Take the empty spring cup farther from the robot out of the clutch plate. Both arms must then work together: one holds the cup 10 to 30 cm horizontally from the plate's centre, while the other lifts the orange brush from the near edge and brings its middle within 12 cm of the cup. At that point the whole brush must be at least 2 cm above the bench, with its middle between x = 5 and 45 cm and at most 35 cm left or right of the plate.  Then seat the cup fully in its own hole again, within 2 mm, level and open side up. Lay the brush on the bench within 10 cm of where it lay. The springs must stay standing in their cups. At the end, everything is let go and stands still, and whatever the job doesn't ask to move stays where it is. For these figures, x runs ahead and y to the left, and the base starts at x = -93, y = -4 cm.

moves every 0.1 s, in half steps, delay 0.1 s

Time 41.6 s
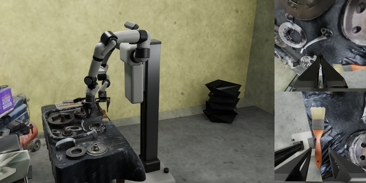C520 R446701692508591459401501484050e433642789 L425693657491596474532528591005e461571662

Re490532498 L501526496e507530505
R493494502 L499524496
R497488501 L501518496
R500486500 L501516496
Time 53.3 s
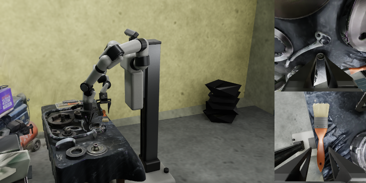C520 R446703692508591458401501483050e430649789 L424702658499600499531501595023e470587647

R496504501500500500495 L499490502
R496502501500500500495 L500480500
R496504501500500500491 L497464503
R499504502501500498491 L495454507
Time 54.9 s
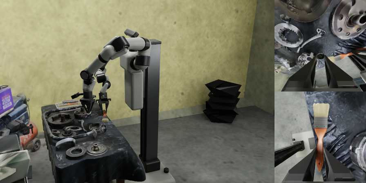C520 R446703692508591458401501483020e429647789 L425684659499600497531503595023e478575649

L499494508
L499498508506498500500
L499498508
L497498508
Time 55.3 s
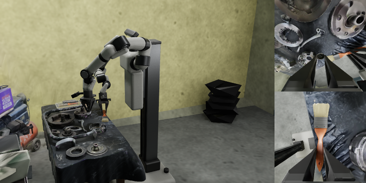C520 R446703692508591458401501483020e429647789 L425683659499600498531502595023e479574649

L497498508
L498500506
L501500504
hold
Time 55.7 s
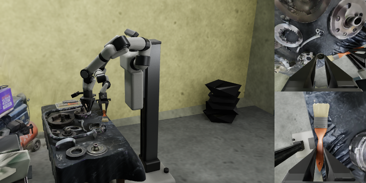C520 R446703692508591458401501483020e429647789 L425683660499600499531501595023e479574649

hold
hold
hold
R502476501
R500448500
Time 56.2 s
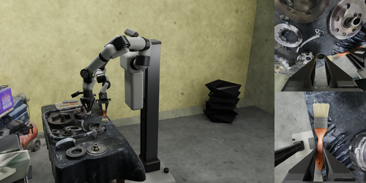C520 R446702693509591459401502483020e429647788 L425682660499600500531501595023e479574649

R501424498
R504418495
R494430487e503532469
R481440481
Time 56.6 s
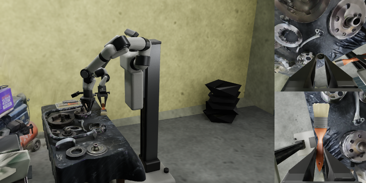C520 R444689692508591459401501484020e428649786 L425682660499600500531501595023e479574649

R476464483
R481482487
R484494492
R486494493e475452504
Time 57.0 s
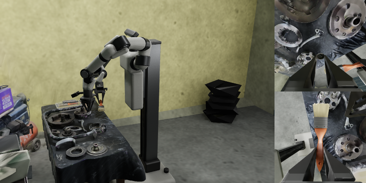C520 R441682689509590458402502483020e426648782 L425682660499600500531501595023e479574649

R484494492e473444505
R482496498
R484498496
R489498496e486458503
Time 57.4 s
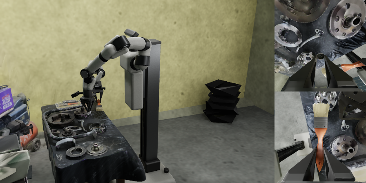C520 R438681688509591459402502483020e423641782 L425682660499600500531501595023e479574649

R491498497e488462504
R496500505
hold
hold
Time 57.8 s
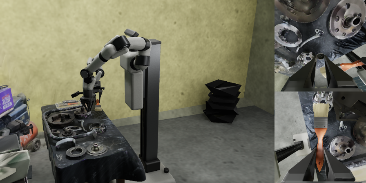C520 R436680687508591458401500483020e421636782 L425682660499600500531501595023e479574649

hold
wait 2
R511514506500498500500 L510508478
R521530514500494500500 L520512456
R526542518500492500500e503474522 L526516433
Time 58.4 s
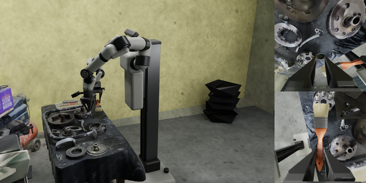C520 R437682688508591459402501482020e421636783 L426683659499600501531499595023e480574648

R520544516500492500500e501470522 L533518427496500499500
R500526511 L519512452
R489536502 L516512455e527516473
R498546499 L517512447e530520468
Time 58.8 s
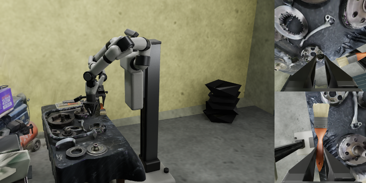C520 R442689691511591459402502478020e422633787 L431685648500600500531500595023e485574645

R499544502 L527516448
R500534500 L524526462
R498532499e501502498 L512530472
R500532500 L508532477
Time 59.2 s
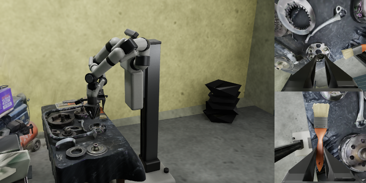C520 R442698691511591459402502478020e423634787 L434688640499600500530500595023e489577641

R498518499 L508522484
R497510497 L503520491e501520485
R499506496 L499522496e499524485
R499508497 L503524492
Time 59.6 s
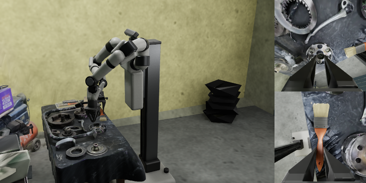C520 R441700692510591459402501479020e423635787 L434691639499600501530500595023e489580639

R499508496 L504522495
R499510496 L499520491
R501510496 L496520492
R503508497 L497516490
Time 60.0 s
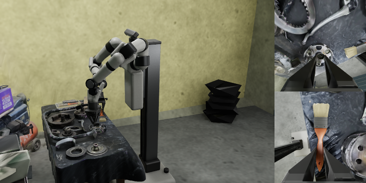C520 R441702691510591459402501479020e423635787 L436694639501600501530499595023e488582638

R501504496 L498512493
R501504496 L496508492
R501502496 L496506492
L497504490
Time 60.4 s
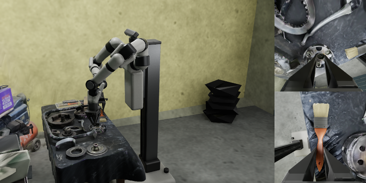C520 R441702691510591459402501479020e423635787 L436695639501600501530499595023e488583638

L497504490
L497504490
L498504495
L499504497
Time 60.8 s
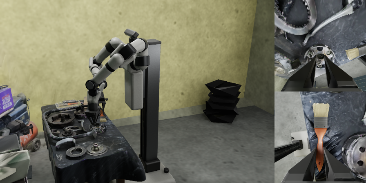C520 R441702691510591459402501478020e423635786 L435695638500600500530500595023e488583638

hold
hold
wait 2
R499502502500500500525 L497506501
R499502502500500500525 L496510501
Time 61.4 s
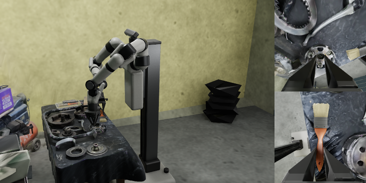C520 R441702691510591459402501478024e423635786 L435695638500600499530501595023e487583638

R499502502500500500516 L495512502
L497512503
L497512503
L497510503
